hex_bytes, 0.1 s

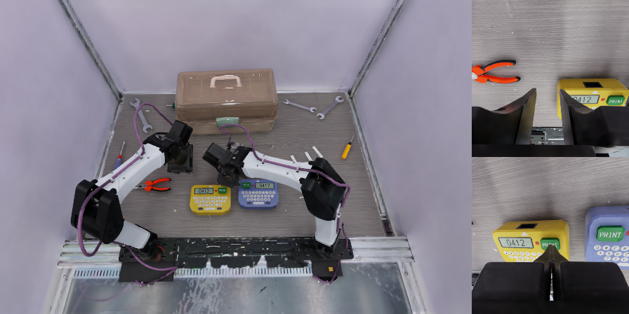R -50 883 395, -14 92 35, 97 20 -12, 0. L -206 863 440, 0 94 35, 100 0 0, 36. Camera 972, -1 87 50, 100 1 0

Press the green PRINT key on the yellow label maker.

8098007FD80D803802FFF80080080080080080098A
